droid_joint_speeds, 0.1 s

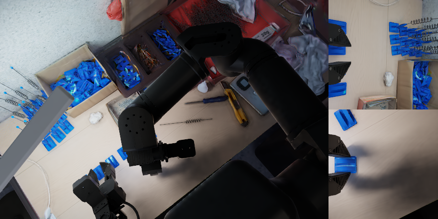R joints -79 -15 104 -102 34 -55 71, 231 19 16, 0 0 -100, -86 50 0, 29. L joints 25 30 -2 -152 81 62 70, 314 167 72, 62 -1 -79, -2 -100 0, 30. Camera 173 17 943, 18 -15 -97, -63 -78 0

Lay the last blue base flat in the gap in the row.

[-0.01, -0.03, -0.03, -0.04, 0.00, 0.02, -0.01, 0.87, 0.00, 0.00, 0.00, 0.00, 0.00, 0.00, 0.00, 0.72]
